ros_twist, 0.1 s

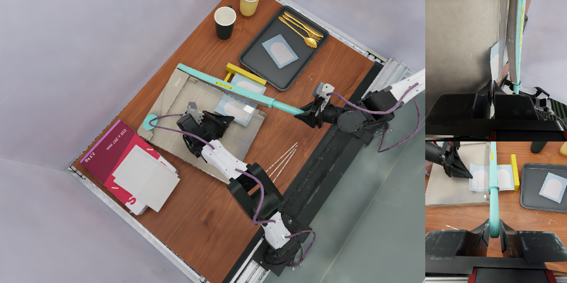R 214 -86 137, 88 16 -45, 16 -99 -5, 22. L 404 59 61, 11 -86 -50, 8 -50 86, 1. Camera 268 330 954, 14 -18 -97, -78 -62 0

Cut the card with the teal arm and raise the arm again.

right_twist: {linear: {x: 0.000, y: -0.001, z: -0.035}, angular: {x: 0.02, y: 0.04, z: -0.02}}
right_gripper: {position: 0.011}
left_twist: {linear: {x: 0.000, y: 0.000, z: 0.000}, angular: {x: 0.02, y: -0.02, z: -0.01}}
left_gripper: {position: 0.000}
